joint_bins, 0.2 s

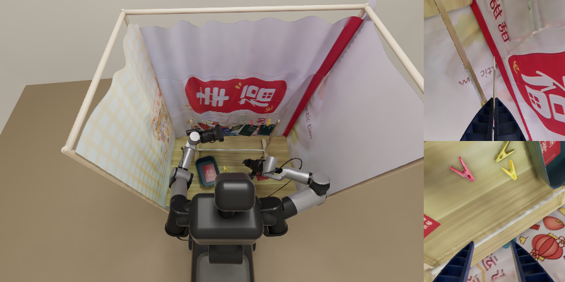R joints -54 -84 68 -129 128 -43 6, 380 -185 191, 39 31 -86, 29 85 44, 45. L joints -59 19 -13 -51 101 55 6, 579 -72 334, 35 -92 -20, 91 28 32, 2. Camera -108 45 1456, 47 1 -88, -1 -100 -2

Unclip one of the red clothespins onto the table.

117 116 117 128 95 126 138 126 128 128 128 128 128 128 128 1
